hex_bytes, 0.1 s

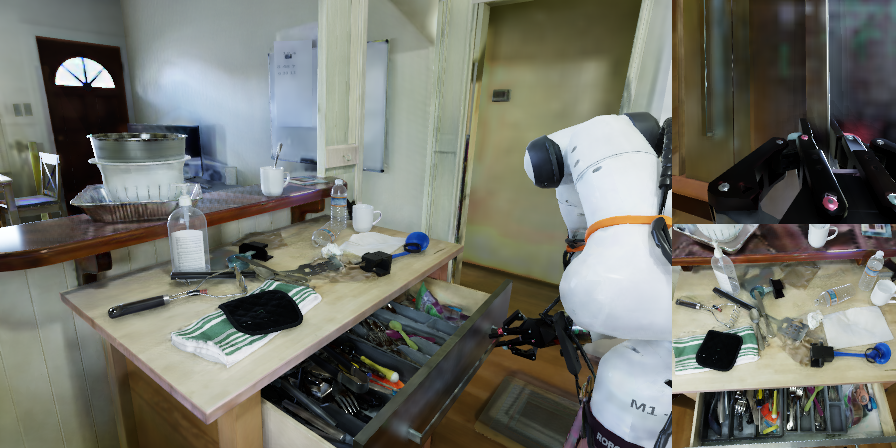R 437 589 926, -88 39 26, -32 -91 28, 21. Camera 459, 0 28 96, 100 -1 0

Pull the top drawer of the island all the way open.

8347AB762800800800FFF
